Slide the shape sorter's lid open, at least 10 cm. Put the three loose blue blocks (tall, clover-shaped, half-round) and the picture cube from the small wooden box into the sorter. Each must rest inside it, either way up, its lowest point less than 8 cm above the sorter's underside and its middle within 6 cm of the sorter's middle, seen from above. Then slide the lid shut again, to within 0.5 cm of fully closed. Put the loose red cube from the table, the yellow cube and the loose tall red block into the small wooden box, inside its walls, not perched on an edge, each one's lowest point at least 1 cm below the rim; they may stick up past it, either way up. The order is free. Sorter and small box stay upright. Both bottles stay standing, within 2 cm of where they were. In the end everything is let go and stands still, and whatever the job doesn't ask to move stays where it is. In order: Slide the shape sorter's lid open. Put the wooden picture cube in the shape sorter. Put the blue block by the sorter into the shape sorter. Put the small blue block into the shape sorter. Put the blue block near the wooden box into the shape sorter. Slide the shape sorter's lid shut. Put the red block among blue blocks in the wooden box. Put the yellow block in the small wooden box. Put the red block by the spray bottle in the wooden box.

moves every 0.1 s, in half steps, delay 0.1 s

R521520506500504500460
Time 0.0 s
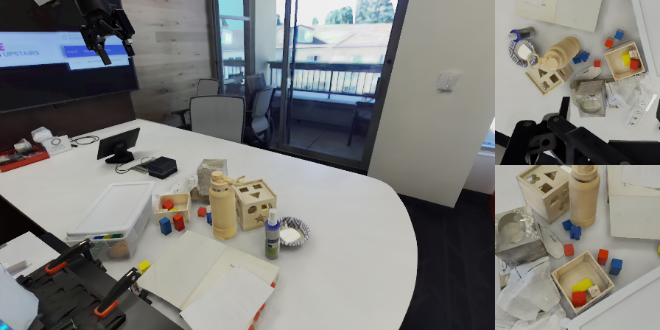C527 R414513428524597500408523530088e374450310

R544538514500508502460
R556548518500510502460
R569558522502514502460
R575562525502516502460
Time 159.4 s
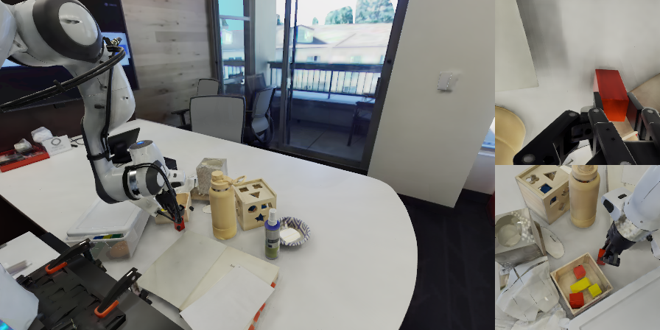C527 R428653436511598518419498558029e402495383

R498498498498502502471
R498498498498502502471
hold
hold
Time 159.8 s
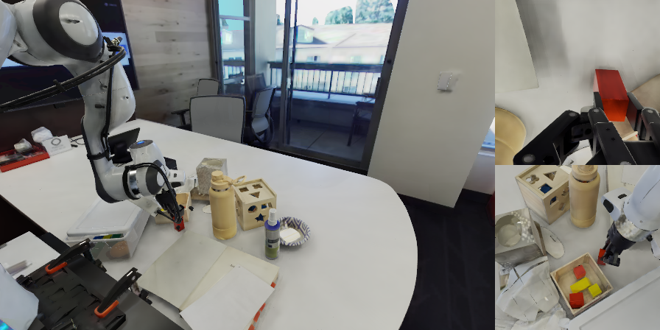C527 R428653436511598518419498559029e402494383

hold
hold
R499456494500506500490
R496414487498512500490
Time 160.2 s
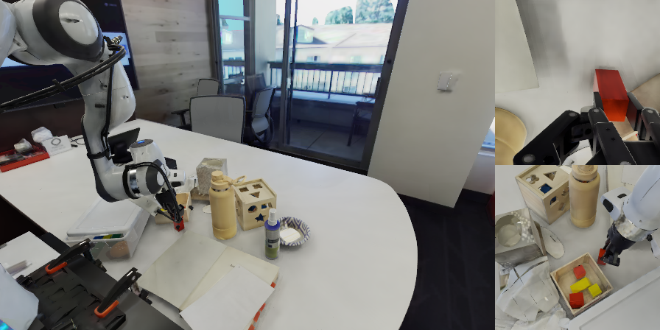C527 R428653436511598517419498559029e402493382

R496384489500528500490
R494366491500540500490
R487374502502548500490
R484388511502552500490
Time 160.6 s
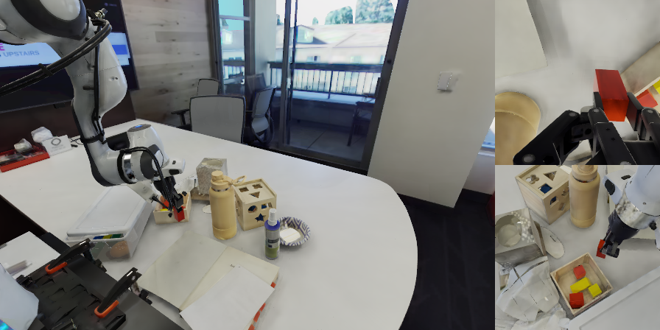C527 R429642437513598516425499566029e401484377

R482416531504554499490
R485438548504554499490
R488464567505554497490
R493480584505556497490
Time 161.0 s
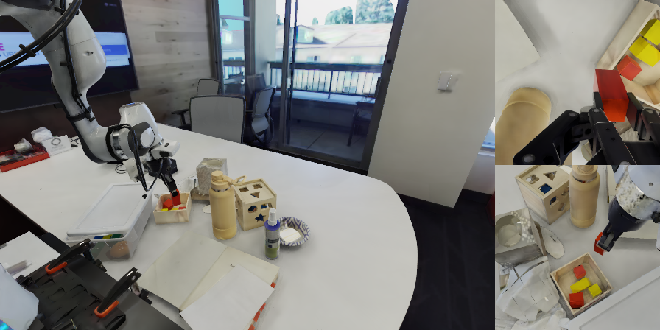C527 R427625442516598514447497585029e392474371

R497492599505556495490
R499500608505554495490
R505510586503540494490
R507522585503534492490
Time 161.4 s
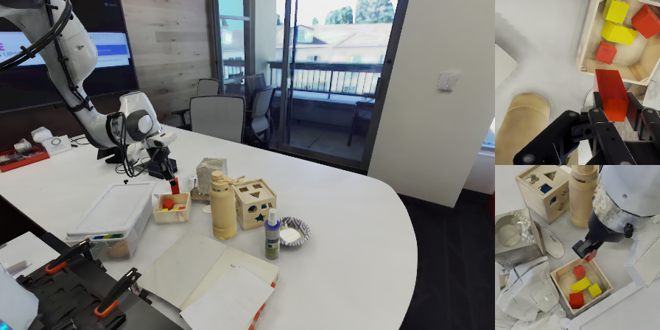C527 R424621454518598510470495595029e386475373

R510530579501532492490
R509532573501528492490
R508542556501520492490
R509548540501514492490
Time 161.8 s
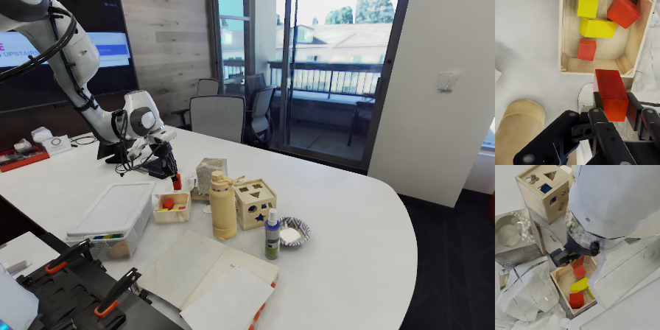C527 R424622462520598508484495599029e383480377

R512550526501510494490
R513546521501508494490
R511538520503506494490
R511534520503506494490
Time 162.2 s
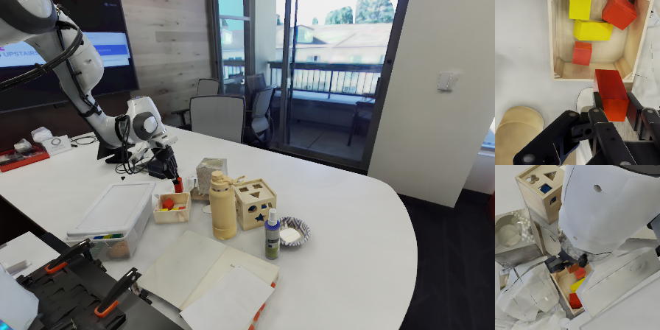C527 R424628464521598506487496599029e383485381

R509532520505506495490
R508532522505506495490
R508532522505504495490
R506526521505504495490
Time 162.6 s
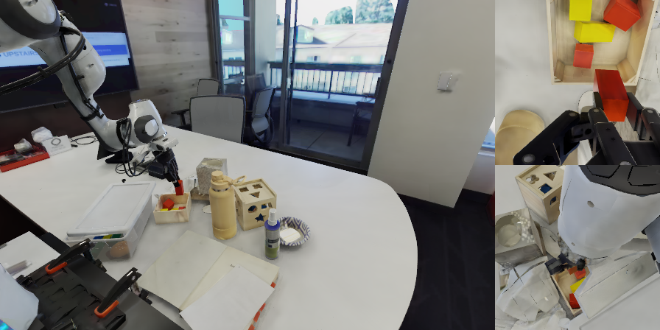C527 R424631464521598505488497599029e382487382

R506520521507504495490
R506516521507504495490
R506514521507504495490
R506514521507502495490
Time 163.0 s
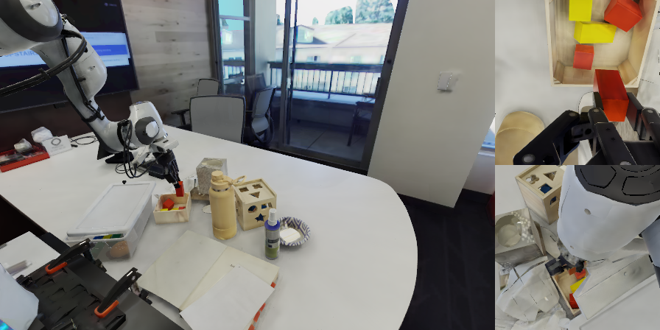C527 R424632464521598505488498599029e382488383

R507514519507502495490
R505514517505502495490
R504510511
R503504507
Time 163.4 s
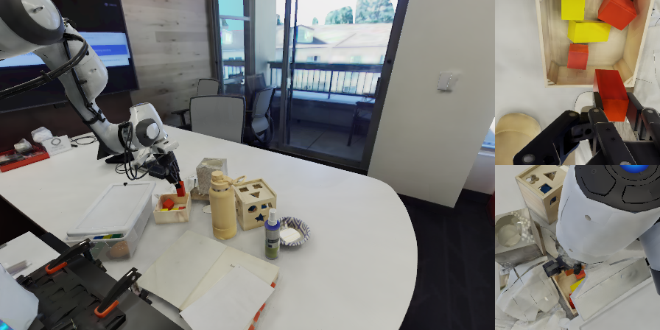C527 R425633466522597507489495599029e382490384

R501498504
R502496500
R502496498
R501496496
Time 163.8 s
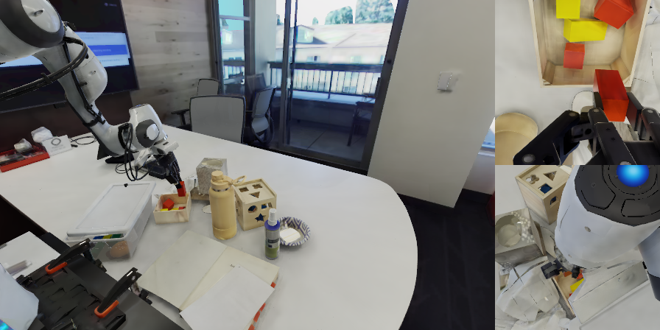C527 R425634467524597508489495599029e381491385

R499498496
R499498496
R499498496
R499498496
R499498496
R499498496
R496524499
R493546503499500504490
R493548505
R494558509
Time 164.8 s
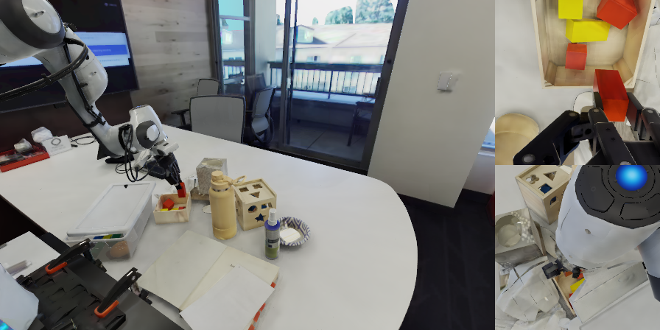C527 R425636466524597507489496599029e381492385

R500558514
R502556514
R503552515
R502546514
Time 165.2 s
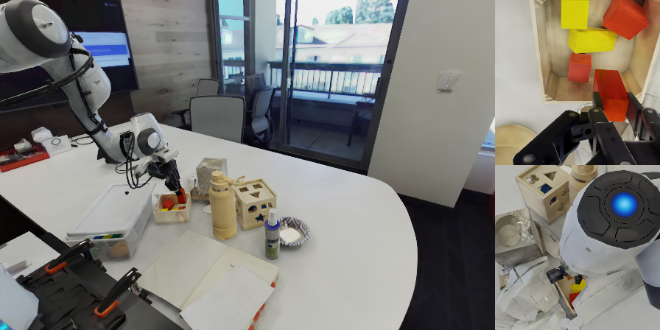C527 R424642466523597506489496599029e381496387

R502538514
R500534514
R500530514
R500530514
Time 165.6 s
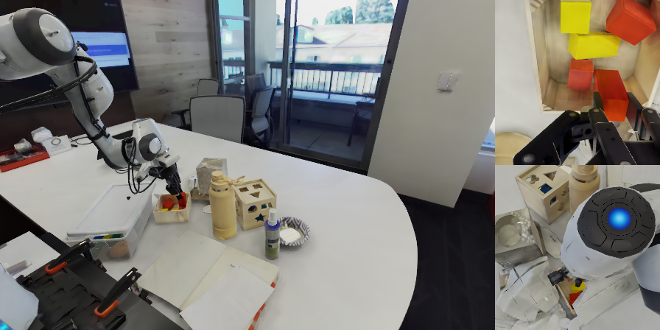C527 R424647466524597506489496599029e381500389

R500530514
R500526514
R500522512
R500516512
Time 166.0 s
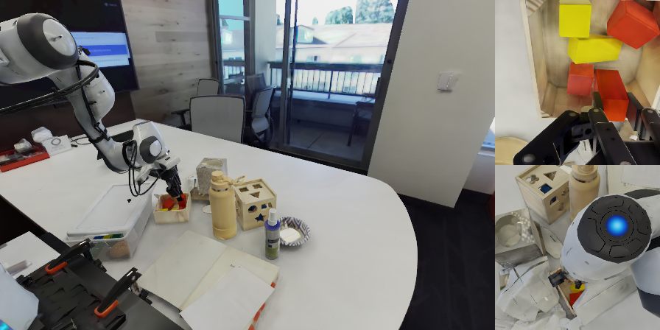C527 R424649466524597506489496599029e381502390

R500512512
R500510512
R500510512
R500510510
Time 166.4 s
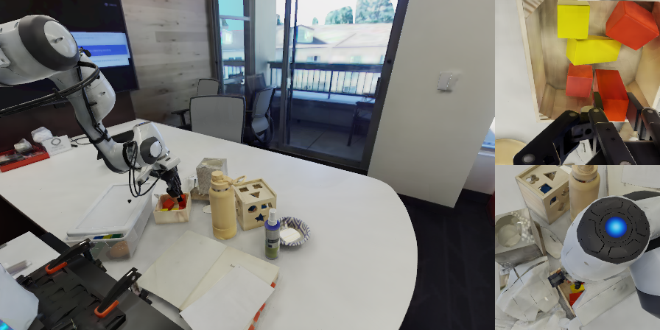C527 R424650466523597507489496599029e382503390

R501508506
R501506504
hold
hold
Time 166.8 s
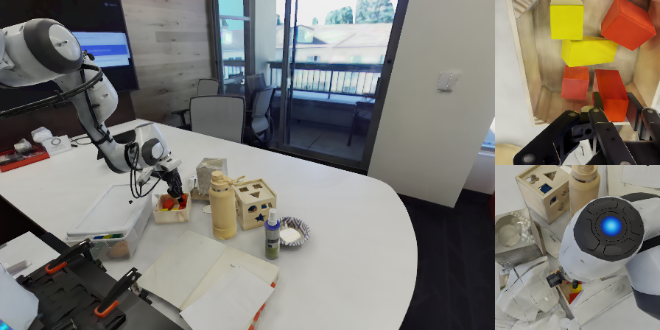C527 R425651467522597507490495599029e383504390

hold
hold
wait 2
R500498498500498500514
R500498498500498500510
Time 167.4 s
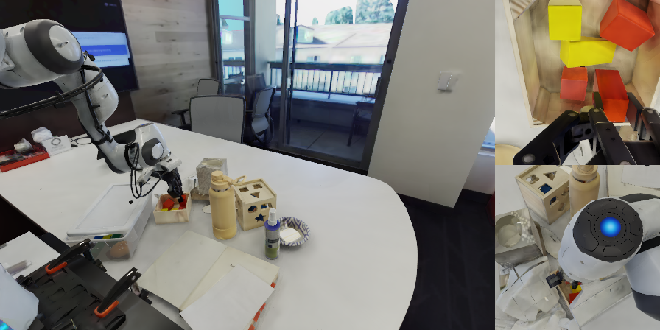C527 R424651468522597508490495599029e383504391

R500498498500498500510
hold
hold
hold
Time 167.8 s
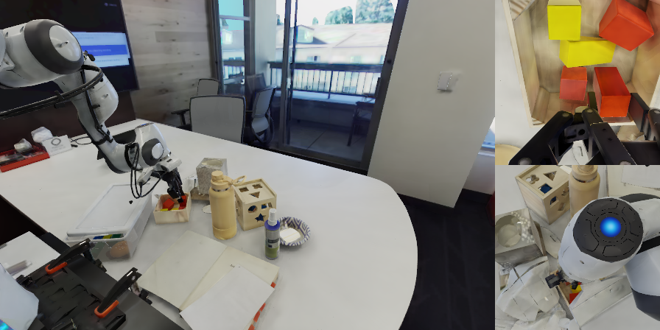C527 R424651468522597508490494599039e383504391

hold
R499498496
R499498496
R499498496
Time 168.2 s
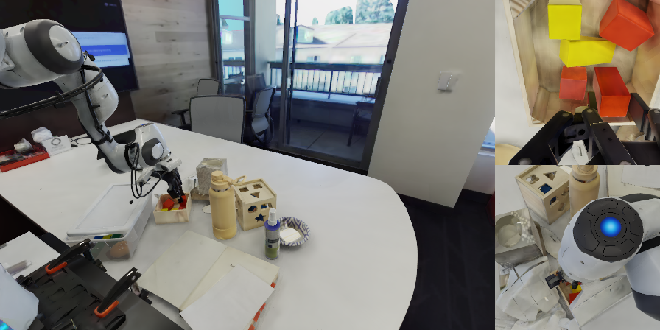C527 R424651468522597508489494599039e383504390

hold
R496464487498500502500
R492430478495500503500
R482398462495500507500
R473376446492500511500
R462368428489502514500
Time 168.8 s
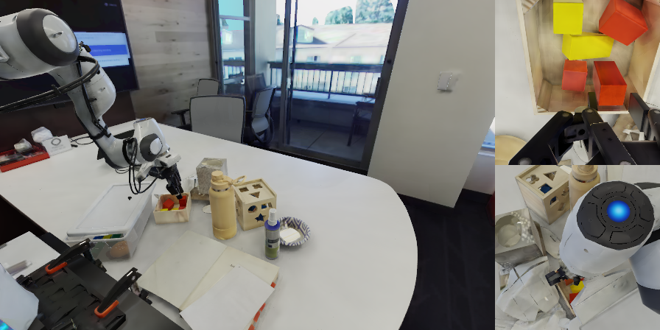C527 R424644467521597508488494599039e383498388

R454366417489502518500
R449368412490500521500
R447372407490500523500
R448372403490500523500
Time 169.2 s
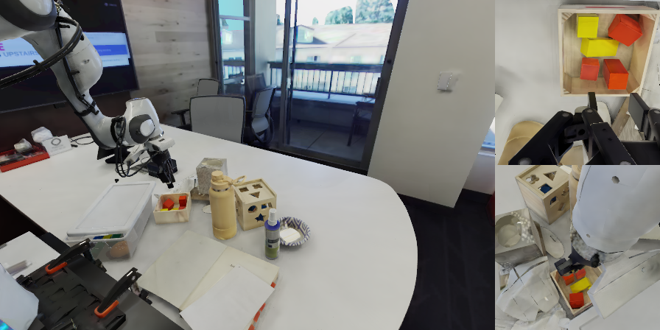C527 R419626459514599506489496599039e384481377

R448374402490500523500
R448374402490502521500
R448374402491502519500
R461408424494502513500
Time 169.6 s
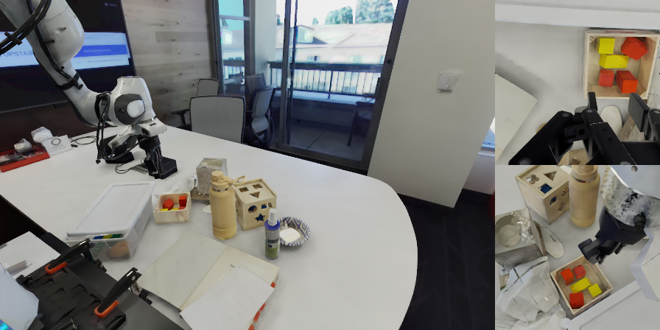C527 R412609448504600502489498599039e386467363

R475442449495500507500
R488474467495502505500
R493494481
R498502487
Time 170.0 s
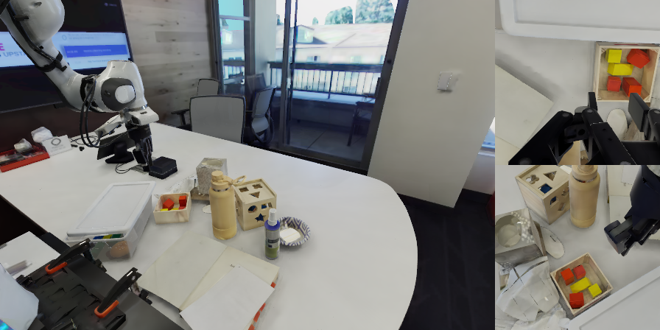C527 R409599441500600502489498599039e386459352

R499500492
R499498496
hold
R500496502
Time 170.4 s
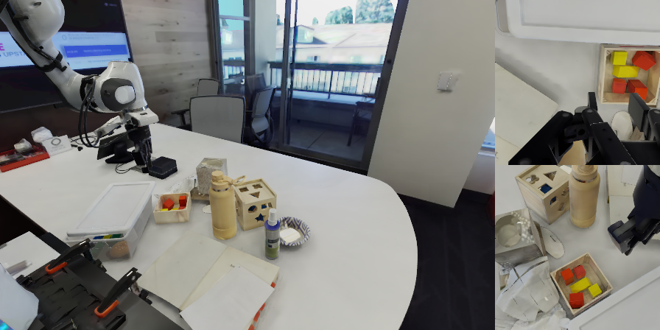C527 R408600439500600500489500599039e386459352

R501496504
R501496504
R501498504
hold
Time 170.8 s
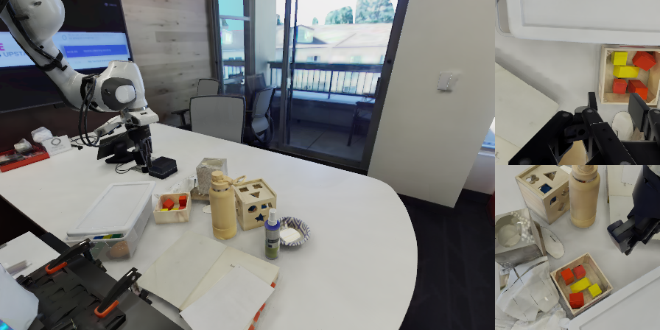C527 R408600440499600499489500599039e386459352

hold
hold
hold
hold
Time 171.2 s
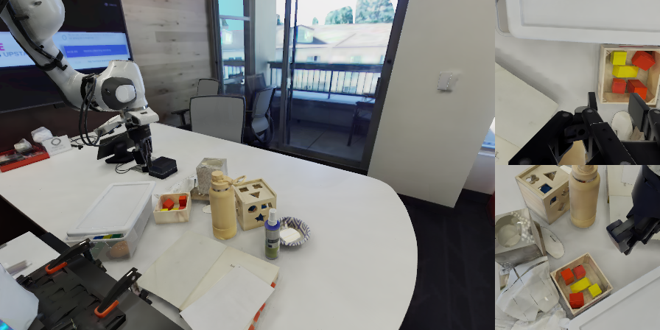C527 R408599440499600500489500599039e386459352

hold
hold
hold
hold
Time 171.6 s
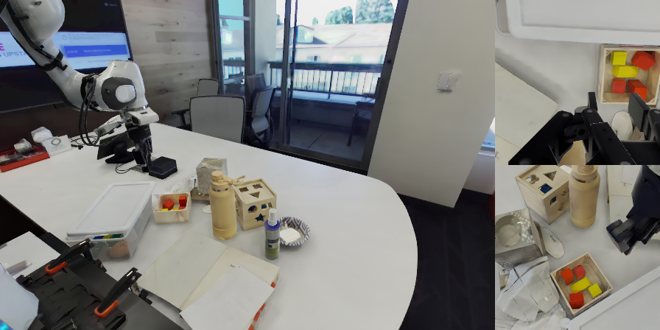C527 R408599440499600500489500599039e386459352

hold
hold
hold
hold
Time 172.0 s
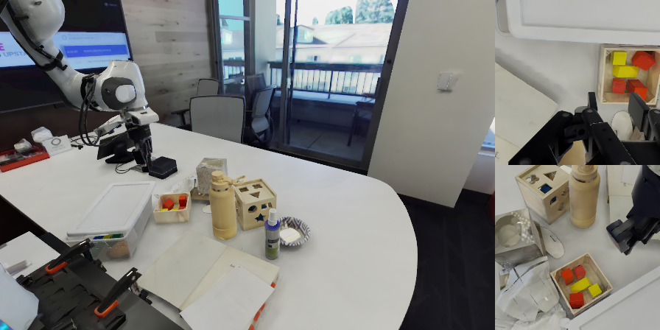C527 R408599440499600500489500599039e386459352

done
